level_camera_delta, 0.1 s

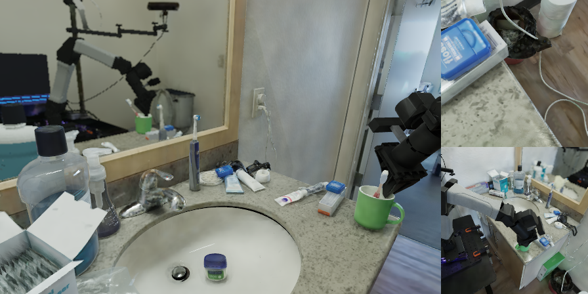R 424 315 583, -13 83 54, 97 0 23, 4. Camera 396, 1 34 94, 100 -4 0

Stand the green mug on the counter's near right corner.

R501501511504501501496
